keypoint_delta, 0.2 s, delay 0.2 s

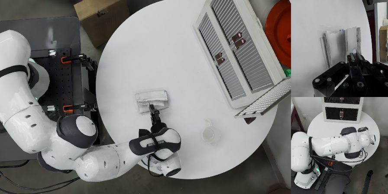R 34 1384 112, -24 56 80, 1 -82 58, 9. Camera 1454, 0 99 12, 100 0 0

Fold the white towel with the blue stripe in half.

R500500500499534476501466524
